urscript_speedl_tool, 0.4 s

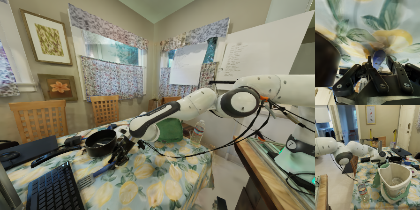R -237 459 390, -56 74 -36, 68 16 -72, 42. Camera 477, 1 26 97, 100 -4 0

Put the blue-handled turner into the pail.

speedl(in_tool([0.000, 0.000, 0.000, -0.01, -0.01, -0.01]), a=5)
rq_move(249)
